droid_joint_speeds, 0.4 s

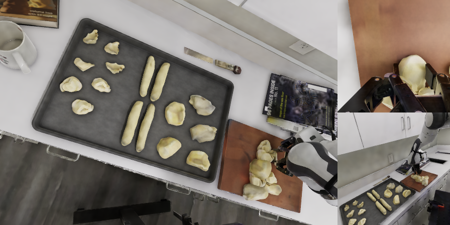R joints -45 35 -3 -115 -4 153 -110, 413 -456 40, 0 -8 -100, -91 40 -3, 42. Camera 449 200 724, 19 -32 -93, -7 -95 32

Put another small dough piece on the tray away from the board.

[0.01, -0.30, 0.00, -0.08, 0.00, -0.22, 0.00, 0.98]
